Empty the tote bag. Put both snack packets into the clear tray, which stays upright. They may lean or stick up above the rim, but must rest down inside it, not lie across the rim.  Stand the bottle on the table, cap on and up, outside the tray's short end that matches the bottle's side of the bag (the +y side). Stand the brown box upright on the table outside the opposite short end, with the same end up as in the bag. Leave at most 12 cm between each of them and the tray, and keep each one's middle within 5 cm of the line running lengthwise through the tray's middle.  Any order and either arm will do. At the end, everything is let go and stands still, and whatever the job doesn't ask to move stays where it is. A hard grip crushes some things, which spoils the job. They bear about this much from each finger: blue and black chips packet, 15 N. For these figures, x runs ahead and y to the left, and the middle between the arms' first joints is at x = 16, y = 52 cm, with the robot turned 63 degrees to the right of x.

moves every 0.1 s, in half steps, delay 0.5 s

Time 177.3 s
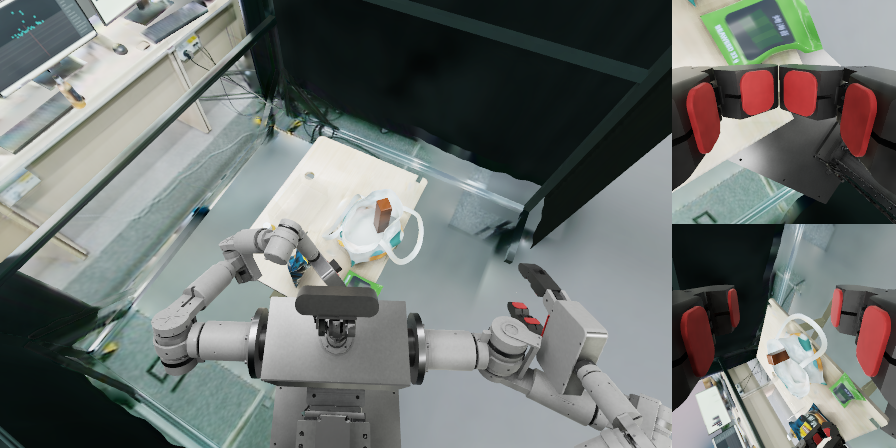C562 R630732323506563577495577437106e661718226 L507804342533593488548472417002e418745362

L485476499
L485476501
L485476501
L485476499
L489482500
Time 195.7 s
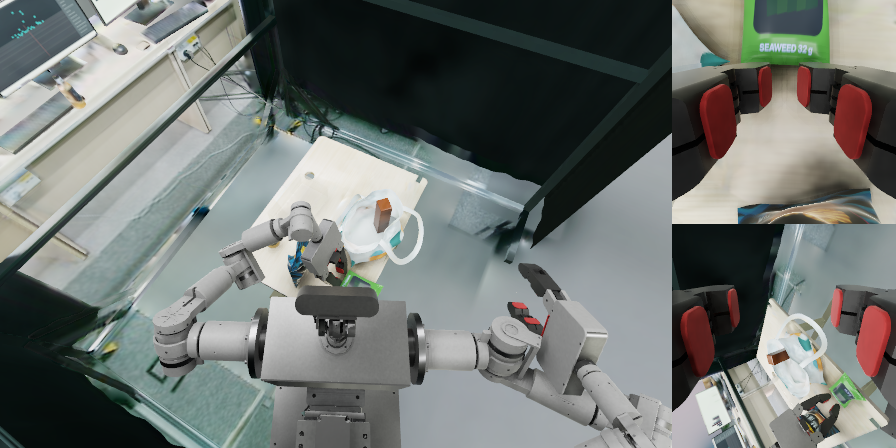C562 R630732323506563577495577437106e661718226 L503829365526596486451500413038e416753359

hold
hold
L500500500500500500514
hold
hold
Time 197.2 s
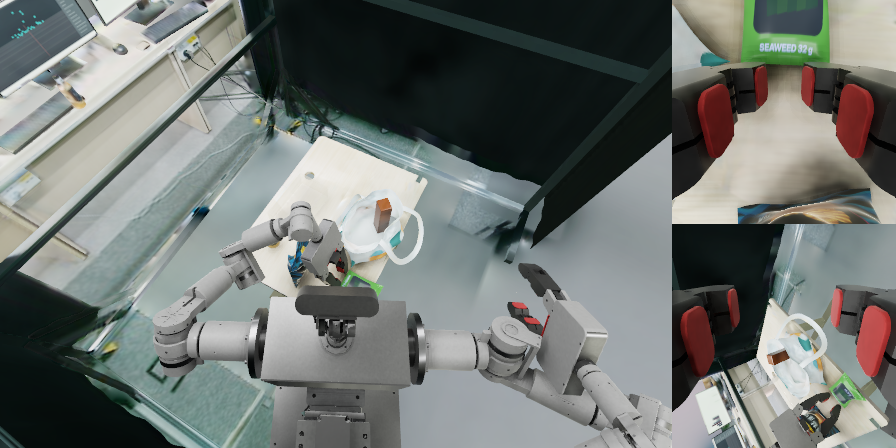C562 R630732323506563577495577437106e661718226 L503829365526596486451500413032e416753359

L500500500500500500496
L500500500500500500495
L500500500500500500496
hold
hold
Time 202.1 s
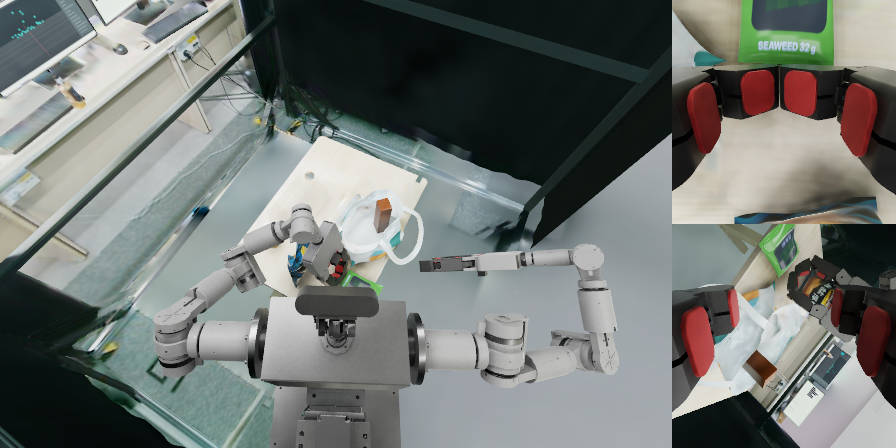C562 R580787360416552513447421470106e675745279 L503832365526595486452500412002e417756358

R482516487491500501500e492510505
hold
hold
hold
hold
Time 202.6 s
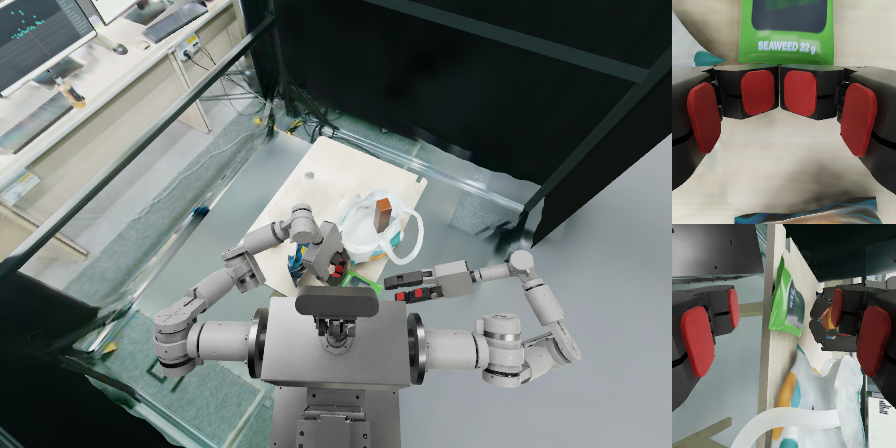C562 R552820345409540493459411522106e665763286 L503832365526595486452500412002e417756358

L498502499501500503500
L499504497
L499506497501500503500
L500506500502500505500
L499504497
L499504497503500503500
hold
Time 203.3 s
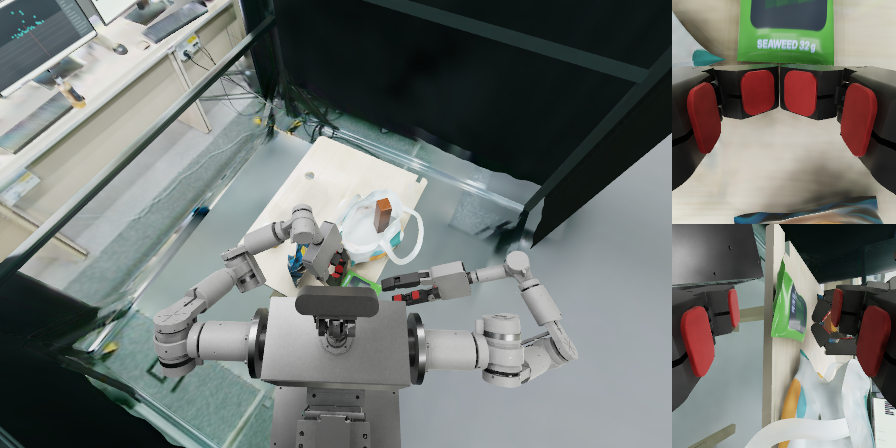C562 R552820345409540493459412523106e664764286 L503832365525596486451500413002e417756358

L498502499
L498504499500500504500
Le518504492
L501502498e514508490
L501502498503500503500
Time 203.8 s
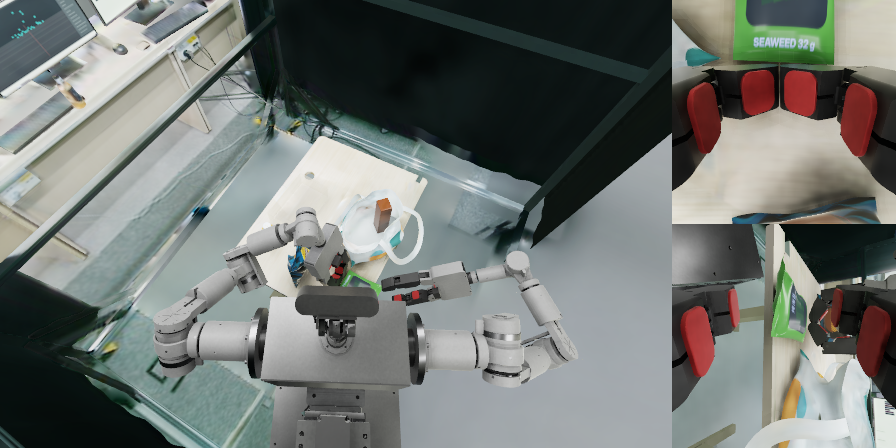C562 R552820345409540493459412523106e664764286 L503834365522597488451500413002e419755357

hold
L500502500
L499506497501500503500
L499504497
L498504499501500503500
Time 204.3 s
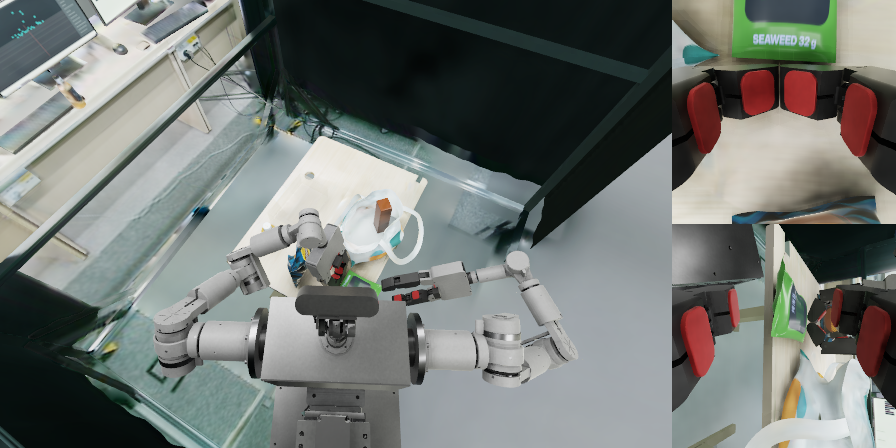C562 R552820345409540493459412523106e664764286 L502835365520597489452500413002e422756356

L500504500503500503500
L500502500
hold
hold
hold
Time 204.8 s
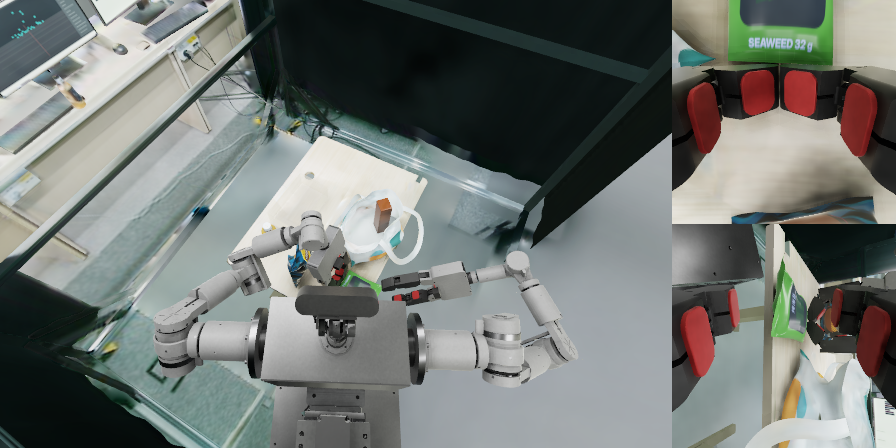C562 R552820345409540493459412523106e664764286 L502835364518598489451500413002e423756356

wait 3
R491508501500500500495
R480516501500500500495
R480518503500500500495
R478516500500500500495
R478514502500500500495
R478516502500500500495
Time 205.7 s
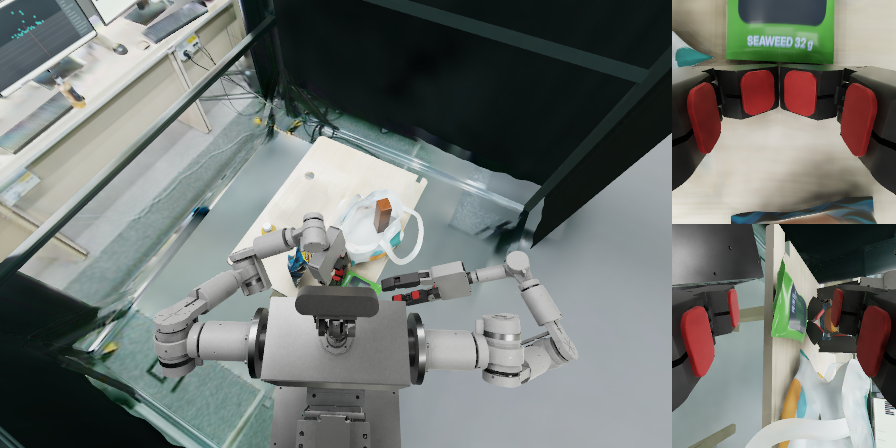C562 R552820346409541494459412523100e664765287 L502836364517598491451500413002e424756356

R478514502500500500495
R483510504500500500495
R481506506500500500495
R478502507500500500495
R476500508
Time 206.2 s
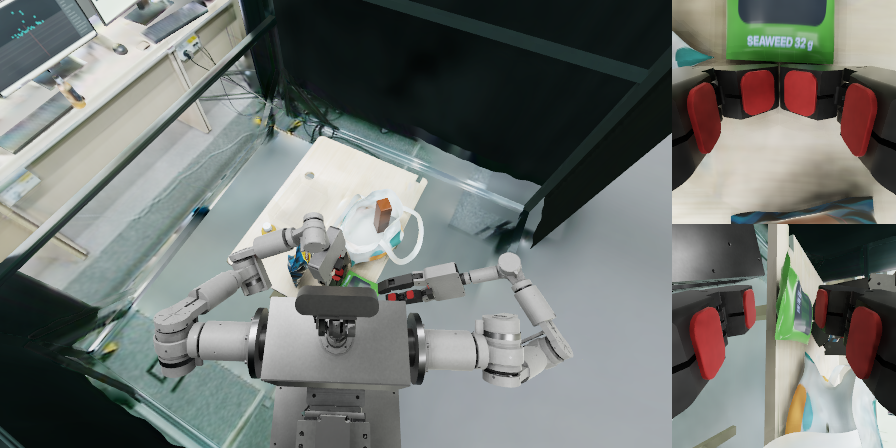C562 R546825346409541494459412523089e662767288 L502836364517598491451500413002e424756356

R475500510500500500495
R480496507500500500495
R485490505500500500507
R492486505
R495484502
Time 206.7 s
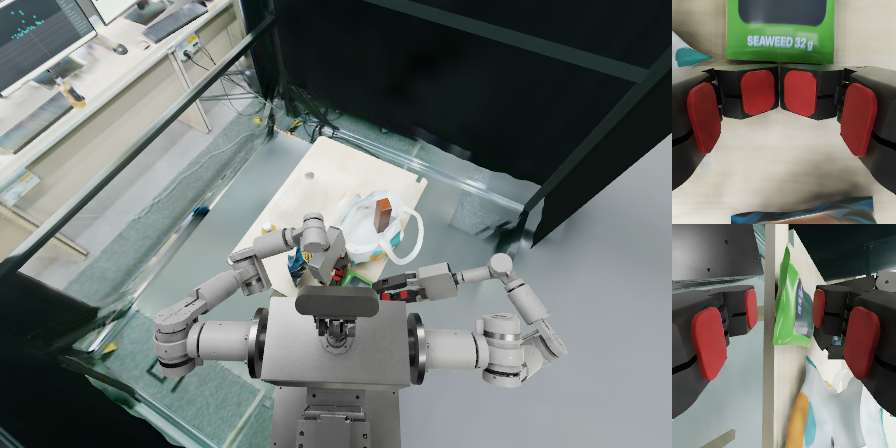C562 R541826347409541493459412523071e660769289 L502836364517598491451500413002e424756356

R493486502502500501507
R492488504500500500512
R489492507
R485496507
R485498507500500500507
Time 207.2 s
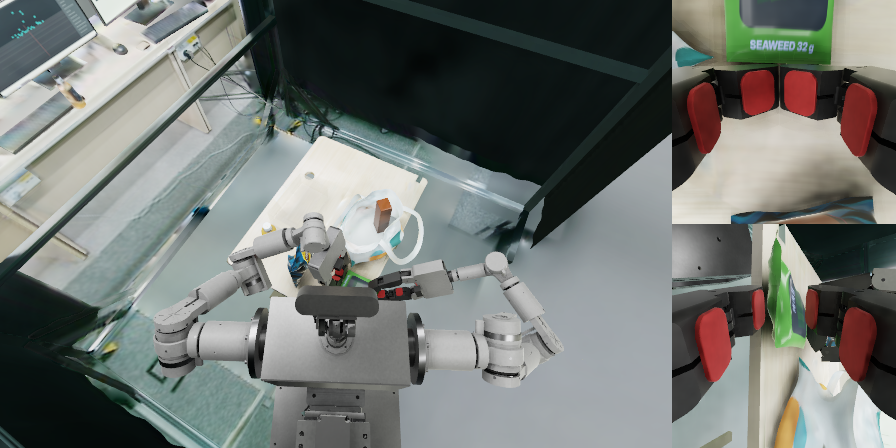C562 R537824348409541493459412523051e659770292 L502836364517598491451500413002e424756356

R484498509
R484498509
R485500507502500501511
R485502507502500501505
R486500508
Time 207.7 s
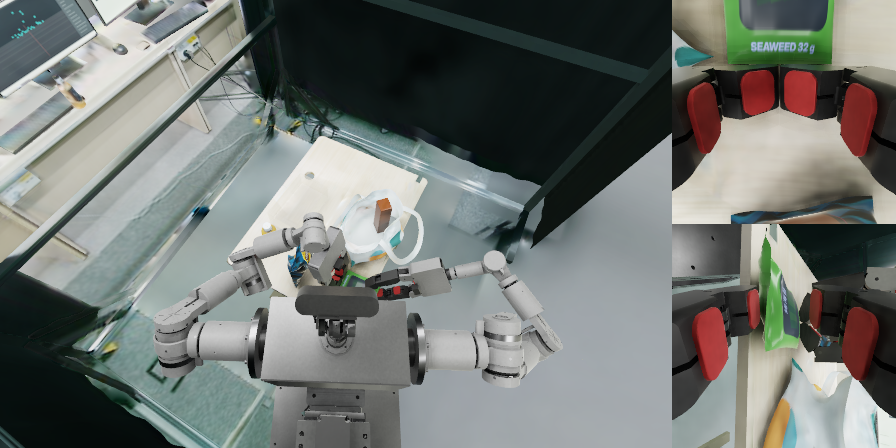C562 R534822350409541493459412524063e658770293 L502836364517598491451500413002e424756356

R487500506500500500511
R490500505500498500509
R490500505
R493500502500500500507
R495500502500500500510
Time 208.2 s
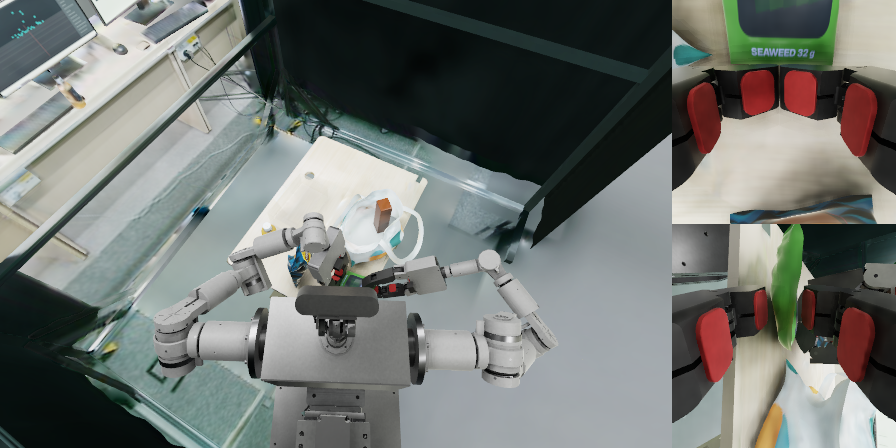C562 R530822352409540494459412523058e656772296 L502836364517598491451500413002e424756356

R494500504
R493500502500500500505
R493500502500500500514
R492500504
R495500502
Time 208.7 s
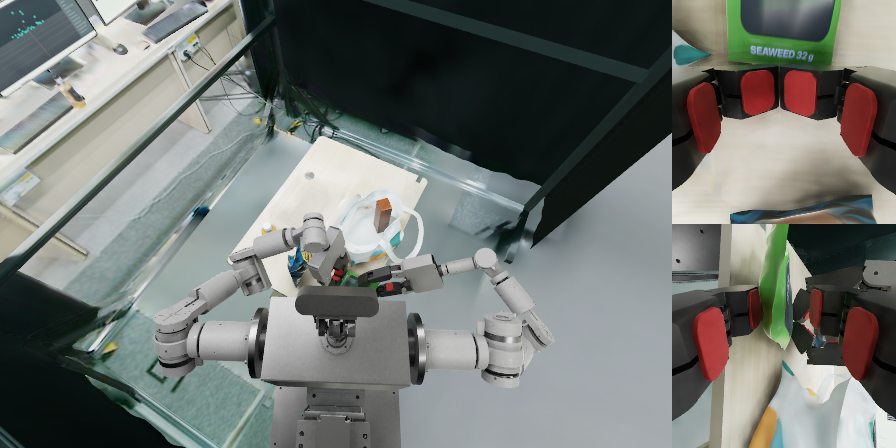C562 R527822353409540493459412523058e655772298 L502836364517598491451500413002e424756356

R495500502500500500512
R497500503500500500507
R497500501
R496500500500500500510
R495500502500500500509
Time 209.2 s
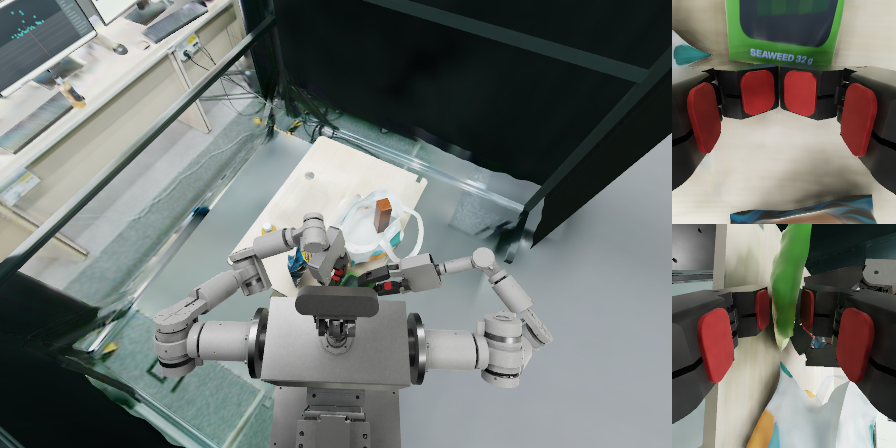C562 R526822353409540493459412522053e654773299 L502836364517598491451500413002e424756356

R495500502
R495500502500500500505
R495500502500500500511
R497500503
R497500501
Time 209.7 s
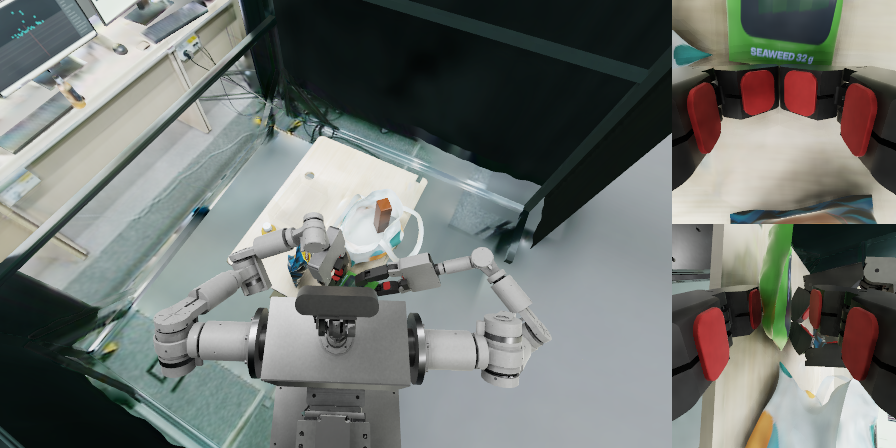C562 R525822354409540493459412523059e654773300 L502836364517598491451500413002e424756356

R495500502500500500509
hold
R498500499500500500495
R500500500500500500495
R500500500500500500495
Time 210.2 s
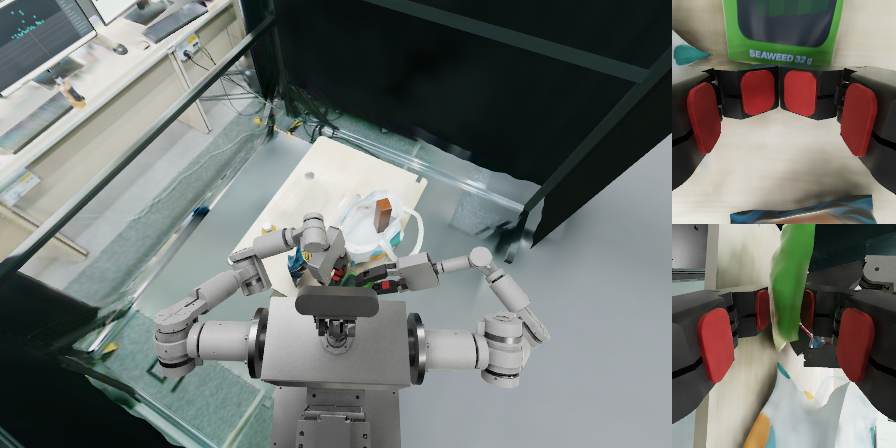C562 R524822355409540493459412523064e653773301 L502836364517598491451500413002e424756356

R500500500500500500495
R500500500500500500495
R500500500500500500495
R500500500500500500495
R500500500500500500495
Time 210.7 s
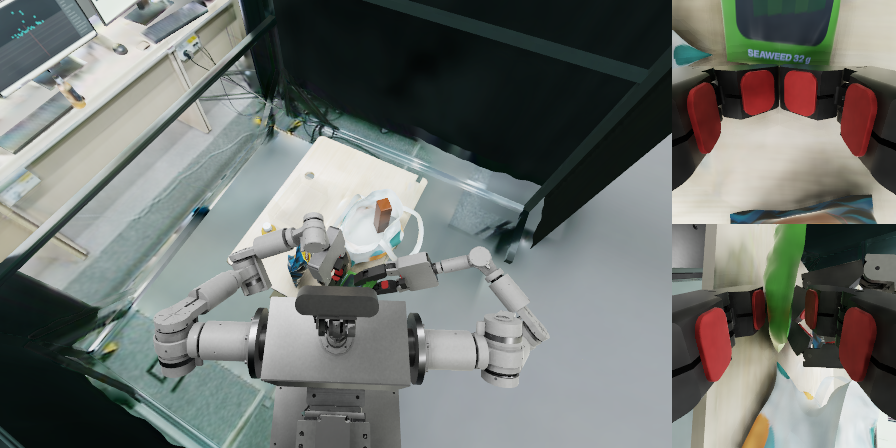C562 R523822355409540493459412523047e653774301 L502836364517598491451500413002e424756356

hold
hold
hold
R500500500500500500509
hold
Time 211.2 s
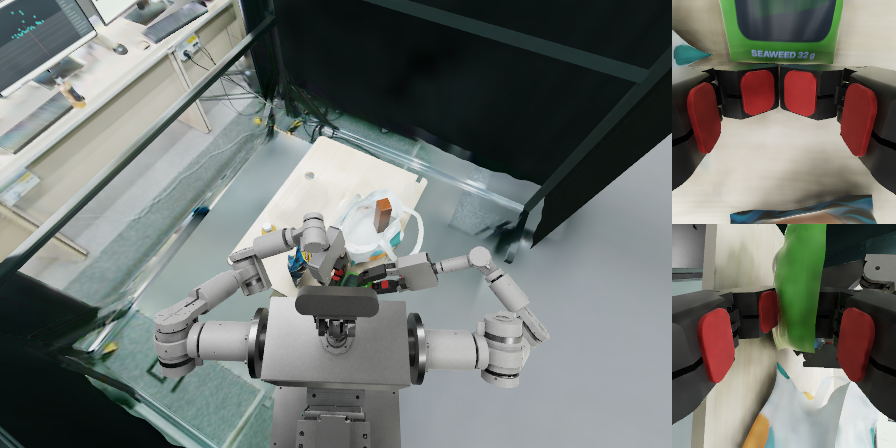C562 R523822355409540493459412523003e653774301 L502836364517598491451500413002e424756356

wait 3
R500494500 L497488501
R500488500 L493478502498498499500
R500486500 L493474502
R500486500 L493472502499496497500
R500490500 L496480500
R500492500 L496482500498498499540
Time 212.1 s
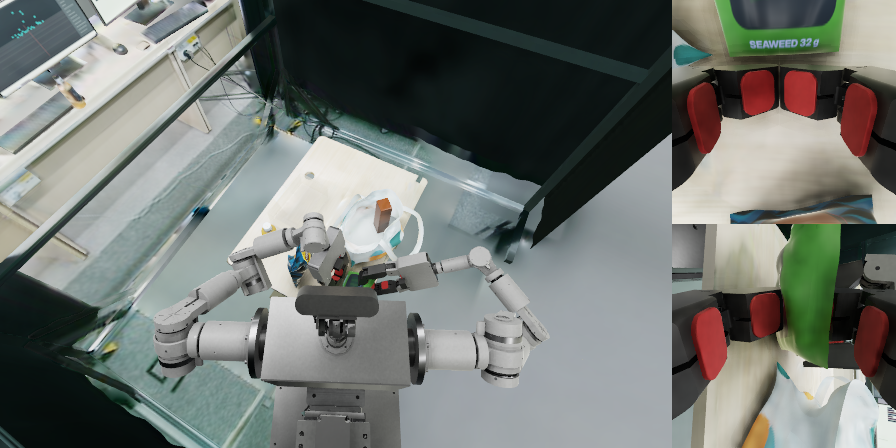C562 R523822355409541493459412523002e653773301 L502836364517598491451500413002e424756356

R500492500 L493476502498498499540
R502490501 L493474502499498497540
R500490500 L494474500499496497540
R500490500 L493474502499496497540
R500492500 L493472502499498497528
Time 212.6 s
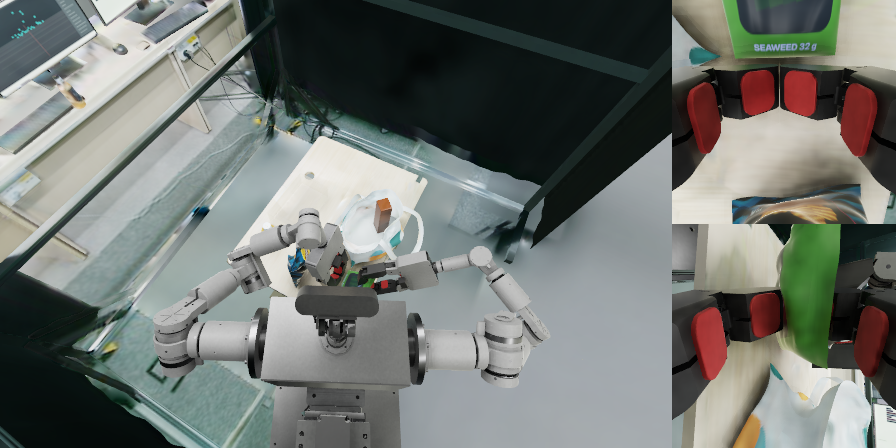C562 R523819355409540493459412523002e653773301 L501829364519598490453500412013e423754357

R499492502 L494474500499498497512e482480513
R500490500 L494476500499496497500e480480514
R500486500 L493474502
R500486500 L494472500499498497500
R499486502 L496472499500496496500
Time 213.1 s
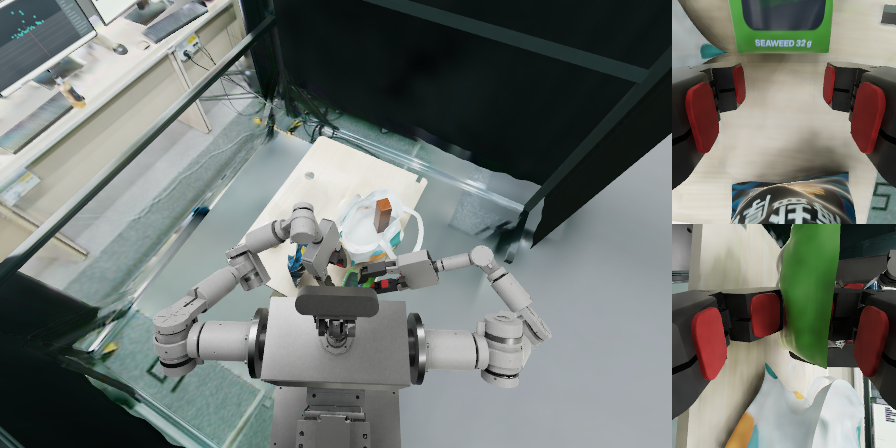C562 R523816355409540493459412523002e654772302 L499823364521597489455499411100e421752358

R500486500 L494474500500496496500
R500486500 L494474500497496497500e479480511
R500490500 L496478500e481478512
R499486502 L496478500499498497500
R497478501 L496474500500496496500
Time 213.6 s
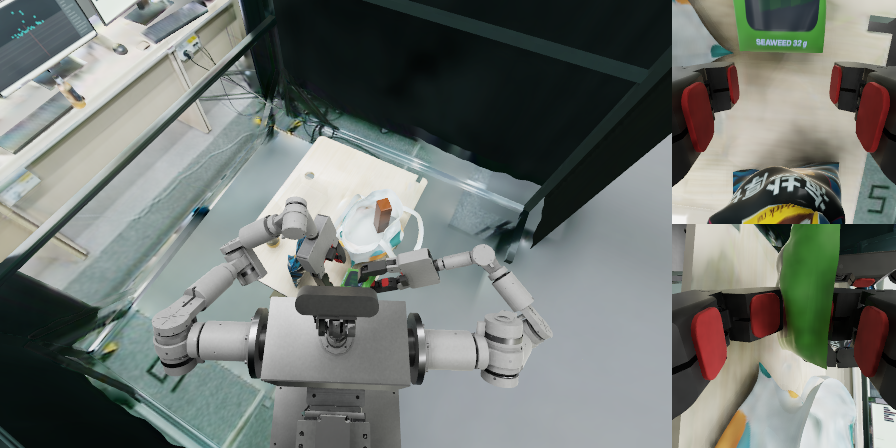C562 R523813355409540493459412523002e655771302 L498815364524596489458500409106e418748361

R497476501 L494472500
R500478500 L494472500499498497500
R500478500 L494474500500496496500
R500476500 L494474500e480484507
R500482500 L494478500499498497500e482480508
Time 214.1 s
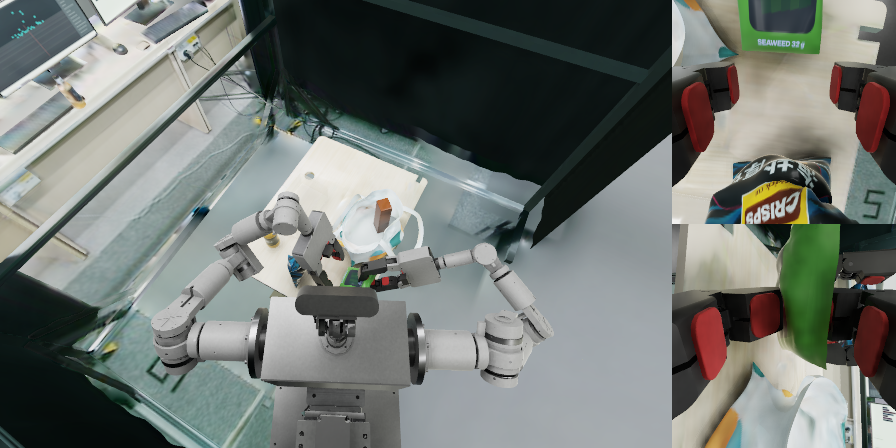C562 R522809355409540493459412523002e655770303 L496808364528595488461500408106e414744363

R497482501 L496478500497496497500
R497478501 L494476498
R500476500 L494474498499498497500
R500478500 L494472500500496496500
R497478501 L494472500500496496500
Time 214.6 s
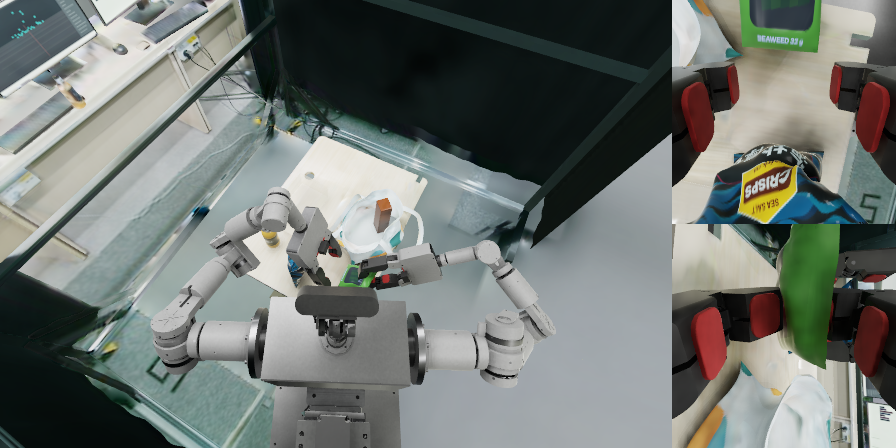C562 R522804355409540493459412523002e656768304 L495801364530595489463501407106e412742364

R497476501 L494472500499496497500
R500482500 L496478500
R500480500 L496478500499498497500
R500478500 L496474500498496495500
R499478502 L494474500
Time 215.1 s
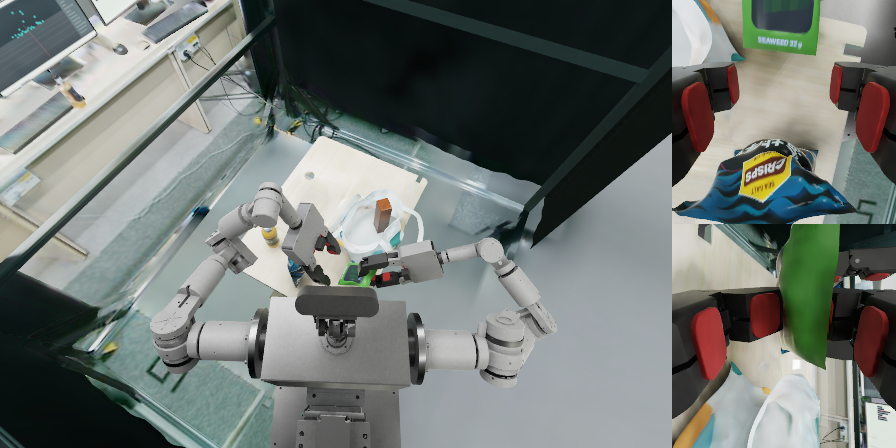C562 R522797355409540493459412523002e657767306 L493794364534593488466500406106e409739365

R499478502 L494474500499498497500
R498476499 L494472500499496497500
R498476499 L494472500499496497500
R499482502 L496478500
R499482502 L496478500499498497500
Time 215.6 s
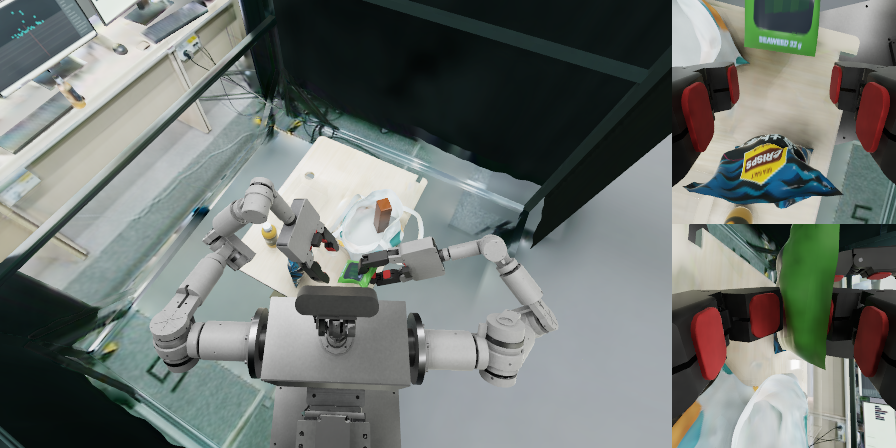C562 R522792356409540493459412523002e658765308 L492787364537592488469500405106e407736366

R498478499 L494474500500496496500
R498476499 L494474500500496496500
R499476502 L494474500499496497500
R499476502 L494472500499496497500
R500476500 L494472500500498496500
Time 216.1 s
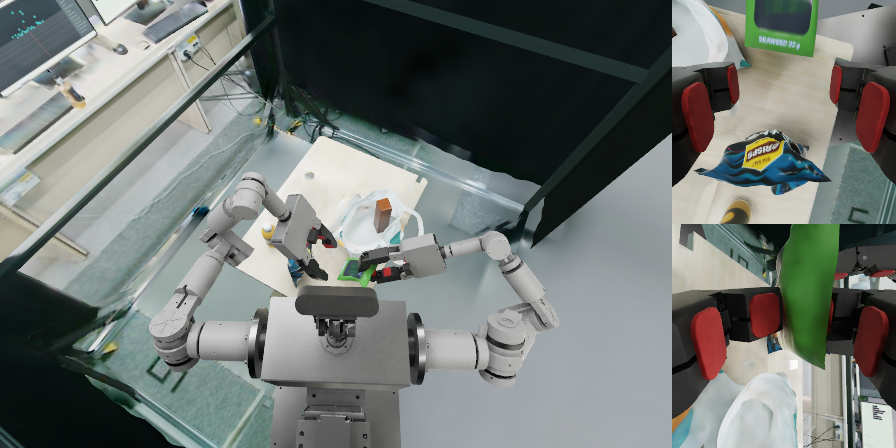C562 R521786356409540493459412523002e658763310 L491780364540591488471500404106e406733366

R498484499 L496482499
R498488499 L498494499
R500486500
R500486500
R500488500
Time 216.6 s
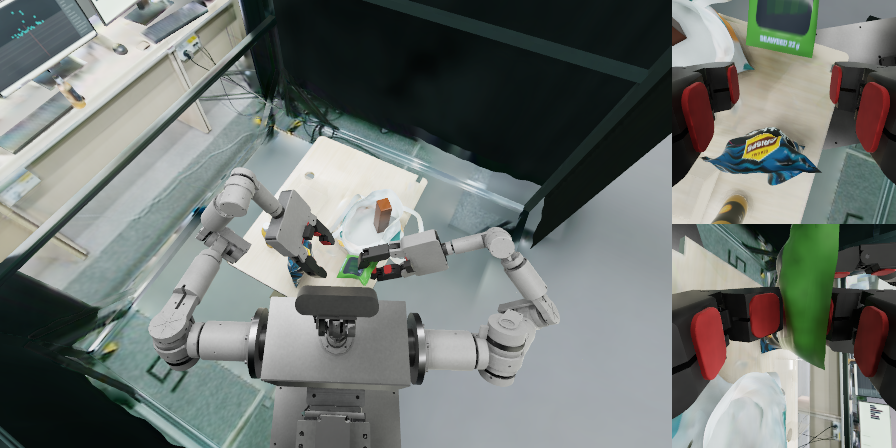C562 R521780356409540493459412523002e658761312 L489773364543589489475500403106e404730367

R499490502
R499490502
R498492499
R498492499
R500492500
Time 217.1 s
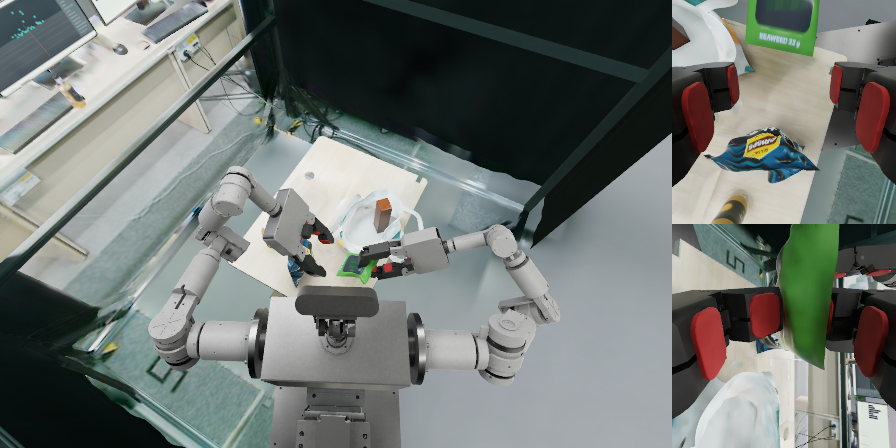C562 R521776356409540493459412523002e658760314 L489772364544589489475500403106e403730367

R500494500
R500494500
R500494500
R500496500
R500496500
